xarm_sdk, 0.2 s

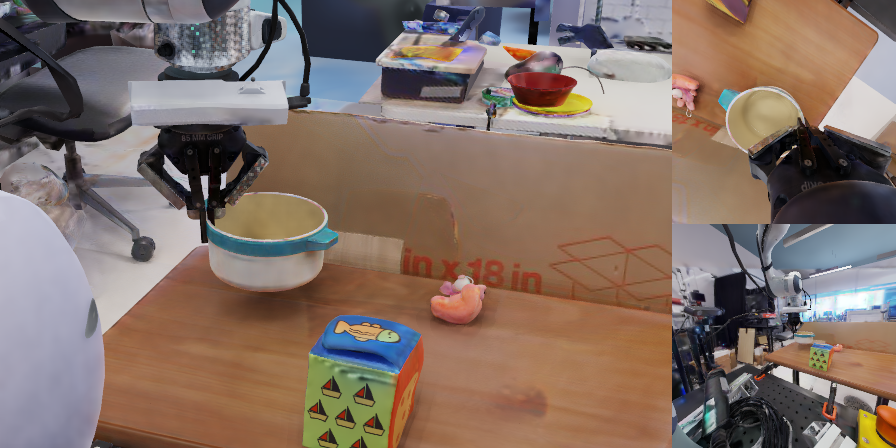R 598 166 90, 0 1 -100, -49 87 1, 4. Camera -117 -242 467, 85 32 -42, 35 -94 0
arm.set_servo_cartesian([597.9, 166.0, 90.5, 179.6, 0.3, -150.4])
arm.set_gripper_position(39)

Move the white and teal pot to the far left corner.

arm.set_servo_cartesian([601.9, 185.5, 86.2, 180.0, 0.5, -150.5])
arm.set_gripper_position(3)
